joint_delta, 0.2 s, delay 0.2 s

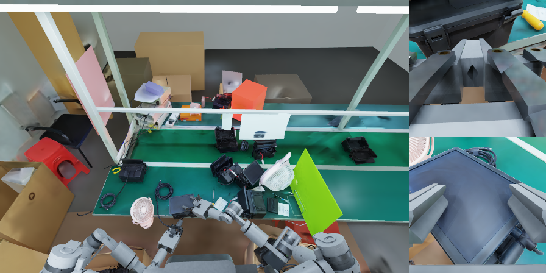R joints 125 -93 -118 -75 19 46 -4, 488 81 146, 55 62 -56, 77 -63 6, 63. L joints 54 76 24 -93 36 87 -121, 391 128 74, 83 -33 -45, -37 -93 0, 0. Camera -114 -7 1389, 69 -2 -73, -4 -100 0

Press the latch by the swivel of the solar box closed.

R508507488499506509512499 L496533496532483491501500
